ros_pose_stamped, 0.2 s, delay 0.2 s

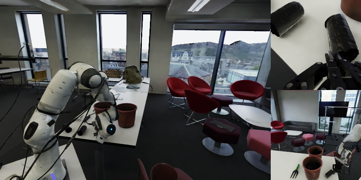R 375 276 29, 2 82 -57, 100 -2 0, 6. Camera 38 -740 735, 56 78 -28, 82 -57 3
pose: {position: {x: 0.3754, y: 0.2759, z: 0.0285}, orientation: {x: -0.633, y: -0.620, z: -0.332, w: 0.325}}
gripper: {position: 0.0056}

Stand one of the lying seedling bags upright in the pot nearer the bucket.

pose: {position: {x: 0.3943, y: 0.2791, z: 0.1053}, orientation: {x: -0.571, y: -0.716, z: -0.252, w: 0.314}}
gripper: {position: 0.0000}
